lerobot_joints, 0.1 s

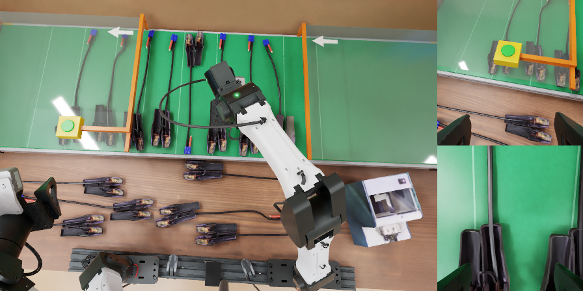R joints 29 123 107 -60 7 28, 422 -35 110, 25 1 -97, 1 -100 -1, 62. L joints 53 46 60 -61 30 30, 194 365 283, 75 16 -64, 19 -98 -1, 64. Camera 145 3 858, 25 -1 -97, 3 -100 2
{"right_j1.pos": 29.3, "right_j2.pos": 123.5, "right_j3.pos": 107.4, "right_j4.pos": -60.5, "right_j5.pos": 7.0, "right_j6.pos": 27.7, "right_grip.pos": 66, "left_j1.pos": 52.7, "left_j2.pos": 45.8, "left_j3.pos": 59.6, "left_j4.pos": -61.3, "left_j5.pos": 30.2, "left_j6.pos": 30.0, "left_grip.pos": 67}

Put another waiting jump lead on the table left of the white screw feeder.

{"right_j1.pos": 26.2, "right_j2.pos": 117.4, "right_j3.pos": 100.3, "right_j4.pos": -56.9, "right_j5.pos": 7.5, "right_j6.pos": 23.3, "right_grip.pos": 67, "left_j1.pos": 52.7, "left_j2.pos": 45.8, "left_j3.pos": 59.6, "left_j4.pos": -61.3, "left_j5.pos": 30.2, "left_j6.pos": 30.0, "left_grip.pos": 68}
